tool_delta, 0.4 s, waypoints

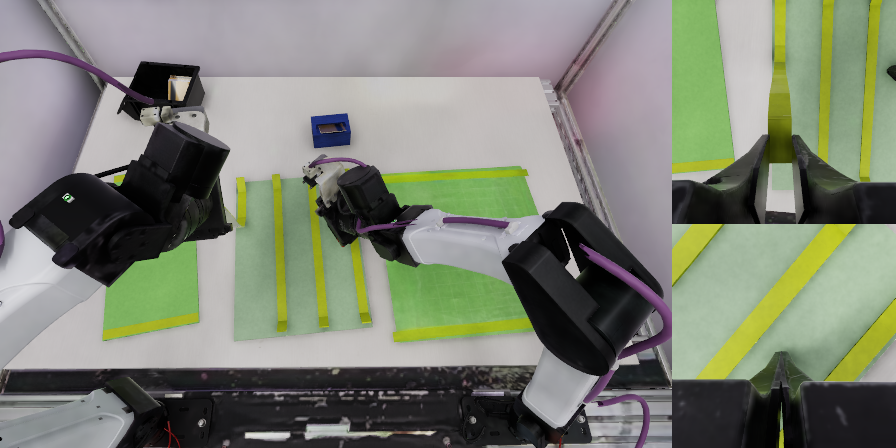R -5 686 351, -54 66 52, 69 -1 72, 0. L -178 495 268, -7 75 66, 99 -1 12, 16. Camera 709, 1 89 45, 100 -1 0

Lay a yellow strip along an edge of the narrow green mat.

R477499500500491501500 L618502508501529502485
